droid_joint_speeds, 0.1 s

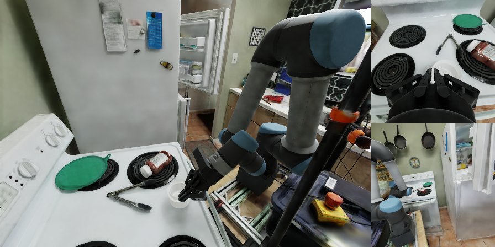R joints -108 -70 148 -212 -91 5, 23 482 78, 24 64 -73, 92 -38 -4, 6. Camera -249 696 539, 71 -53 -46, -57 -82 5

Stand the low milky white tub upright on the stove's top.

[0.01, 0.05, 0.00, -0.05, -0.01, 0.01, 1.00]
